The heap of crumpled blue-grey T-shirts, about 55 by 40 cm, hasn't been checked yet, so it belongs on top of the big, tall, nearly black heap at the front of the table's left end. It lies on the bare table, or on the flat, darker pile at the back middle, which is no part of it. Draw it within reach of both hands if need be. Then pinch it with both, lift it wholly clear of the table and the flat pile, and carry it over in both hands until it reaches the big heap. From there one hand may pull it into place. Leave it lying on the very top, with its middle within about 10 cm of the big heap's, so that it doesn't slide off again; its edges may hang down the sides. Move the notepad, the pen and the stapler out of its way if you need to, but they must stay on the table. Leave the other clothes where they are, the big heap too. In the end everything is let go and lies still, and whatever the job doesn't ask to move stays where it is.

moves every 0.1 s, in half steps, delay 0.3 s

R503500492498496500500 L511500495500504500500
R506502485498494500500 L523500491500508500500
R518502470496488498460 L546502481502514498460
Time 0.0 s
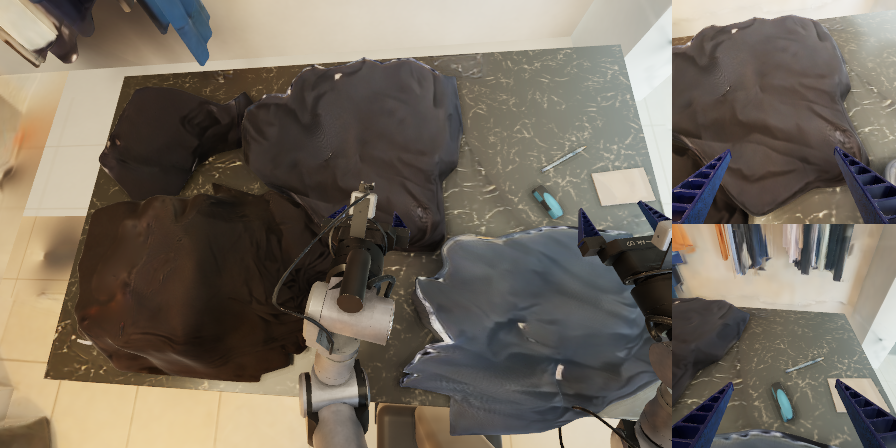C571 R610664306492528596600497509104e621685192 L496666310513560579598502482103e475673219

R519504456493482495460e572482466 L563504475502520498460e483504488
R522500466494488495460e559484473 L548504481502516498460e473498491
R520504466496488498469 L542504481502516500470
R519506458494484497481 L559506474502518498483
R528506451493484495493 L570504470502522498494
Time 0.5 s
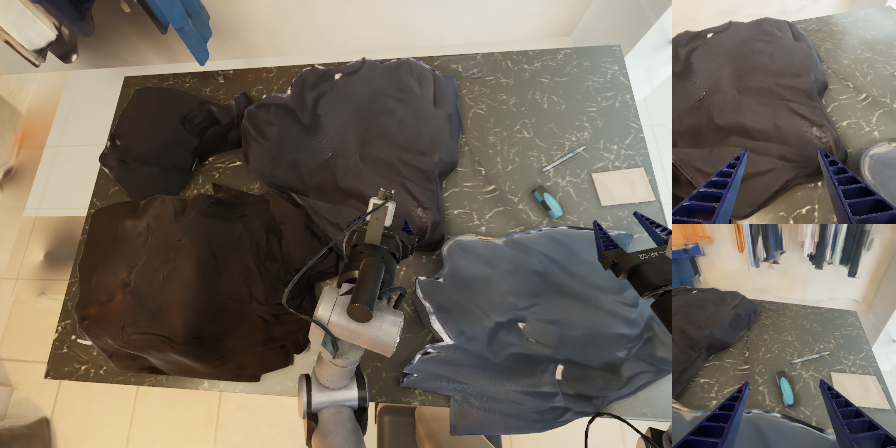C571 R612664300482532593598497520066e629683188 L506666306523558578596500472065e474674218

R518502470496490498500 L542504481500514498500e482496496
R518504470496492498500 L540504482502512498500e478496496
R517506458494486497500 L553508476502516500500
R526508449494484495500 L570510468502520498500
R519508470496492498500 L542504481502512500500
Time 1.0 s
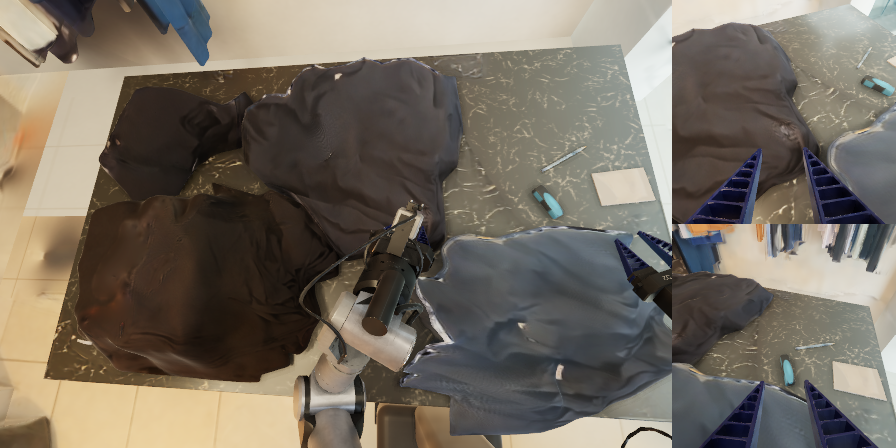C571 R615666290471536589594496532042e639680181 L519667301534557575591500458042e472675216

R519510470494492499500 L541506478500512500500e490498499
R517512456494486497500 L555508474502516498500e492498499
R530514449492486497500 L568508469502520498500
R519510470494492499500 L542508481500512498500
R519510470496492498500 L542508481502512498500
